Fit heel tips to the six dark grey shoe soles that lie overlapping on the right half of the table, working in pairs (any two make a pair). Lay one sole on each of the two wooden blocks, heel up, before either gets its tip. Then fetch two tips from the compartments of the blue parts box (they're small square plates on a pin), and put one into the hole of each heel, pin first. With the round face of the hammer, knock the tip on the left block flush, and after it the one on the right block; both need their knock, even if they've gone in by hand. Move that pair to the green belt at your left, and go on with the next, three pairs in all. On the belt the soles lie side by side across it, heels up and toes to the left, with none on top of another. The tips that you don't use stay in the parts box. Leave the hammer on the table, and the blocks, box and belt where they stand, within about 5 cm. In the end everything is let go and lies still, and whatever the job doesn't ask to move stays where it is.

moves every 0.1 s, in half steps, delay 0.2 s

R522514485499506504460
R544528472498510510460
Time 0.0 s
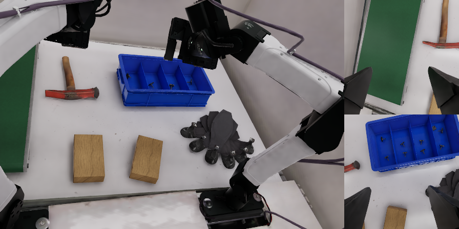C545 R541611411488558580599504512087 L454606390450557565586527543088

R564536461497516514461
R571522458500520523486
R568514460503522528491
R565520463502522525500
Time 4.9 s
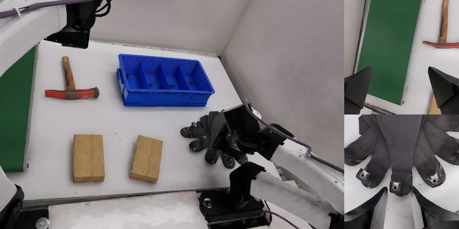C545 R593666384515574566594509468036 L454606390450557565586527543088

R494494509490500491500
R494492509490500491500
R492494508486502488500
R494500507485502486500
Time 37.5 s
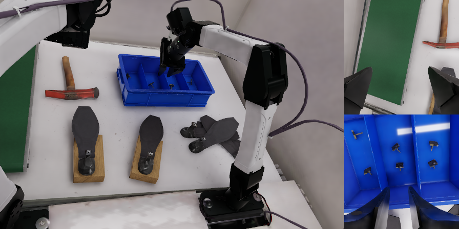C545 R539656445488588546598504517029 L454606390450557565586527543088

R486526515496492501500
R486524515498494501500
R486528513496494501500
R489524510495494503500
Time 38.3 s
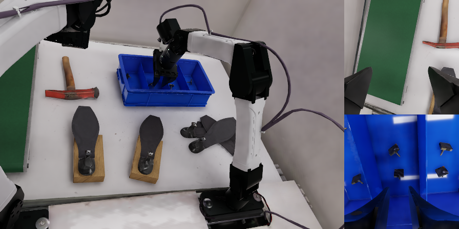C545 R539668445492592539598501519029 L454606390450557565586527543088

R486512513499496504500
R486506513499496504500
R486500513501496504500
R486494513502496507500
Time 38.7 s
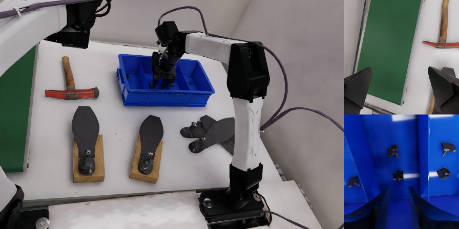C545 R539670445493593537598500519029 L454606390450557565586527543088

R489494512500496506500
R489494512501496504500
R489494512501496504500
R492496508501496504500
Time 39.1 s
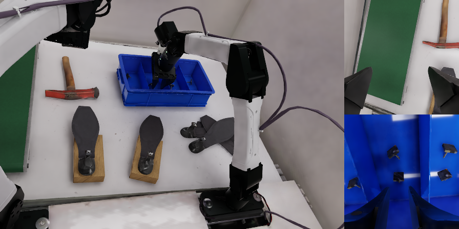C545 R539670446493593537598500519029 L454606390450557565586527543088

R495500503
hold
hold
hold
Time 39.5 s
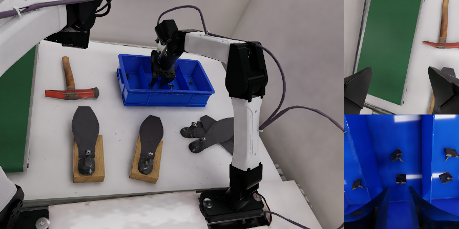C545 R538670447490592537598502520029 L454606390450557565586527543088

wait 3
R501510502498500500500
R503520503497500497500
R504526501495500497500
R504520501495500497500
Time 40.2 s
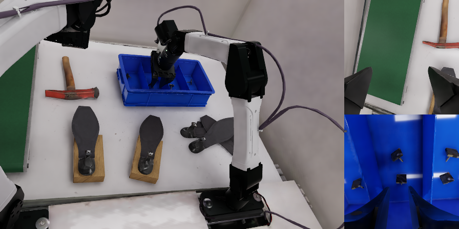C545 R538672447491593536598502521029 L454606390450557565586527543088

R502516499
R502510500497500497500
R503510497
R503514497
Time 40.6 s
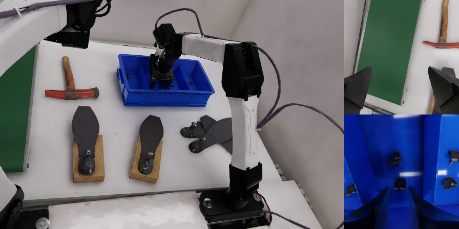C545 R538674447492594534598501521029 L454606390450557565586527543088

R504518493495500497500
R504516493495500497500
R504514493
R503508495
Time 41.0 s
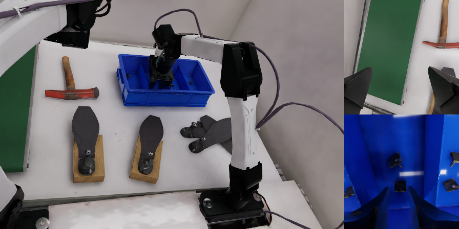C545 R538677447493594533598500521029 L454606390450557565586527543088

R503500497
R503498497
R503498497
R503498497
R503498497
hold
R500498498500500500471
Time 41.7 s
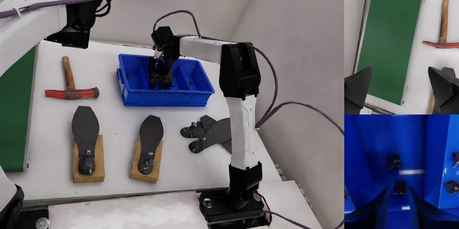C545 R538677446493594532598500521029 L454606390450557565586527543088

R500498500500500500471
R500498500500500500482
R500498500500500500486
R500498500500500500486
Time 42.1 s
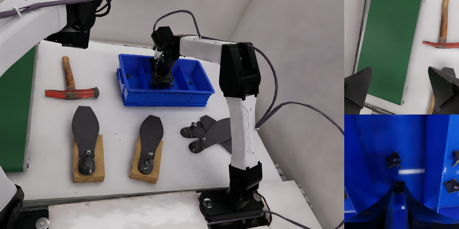C545 R538677446494595532598500521015 L454606390450557565586527543088

R500498500500500500486
R499462506507500504490
R497424512516500510490
R496390517523500514490
R493356521530500518490
R492338523534500521490
R493338521534500521490
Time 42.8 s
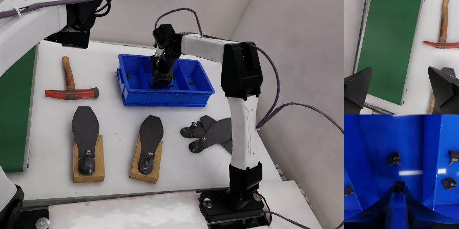C545 R538667448489592538598503521015 L454606390450557565586527543088

R496386515525500517490
R498428508516500510490
R500462502509500506490
R498476501505500503490
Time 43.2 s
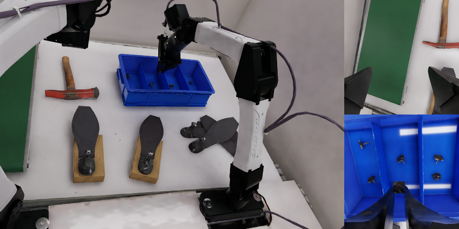C545 R537653450484586548597507521015 L454606390450557565586527543088

R498478501505500503490
R498478501505500503490
R498478501505500503490
R498478501505500503490
R498480501
R498486501
R498494501
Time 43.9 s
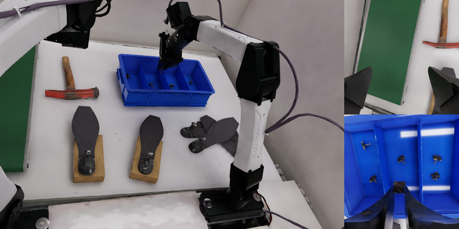C545 R537651450483586549597507521015 L454606390450557565586527543088

hold
R498504501
R500504502
R500504502
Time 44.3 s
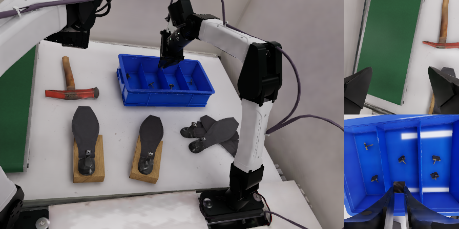C545 R537649451482585550597508522015 L454606390450557565586527543088

R500504502
R498504501
R498504501
R500504502
R500504502
R488502474506498501490
R475500446512496501490
R467496421516494502490
R466484438516496502490
R464474447521498505490
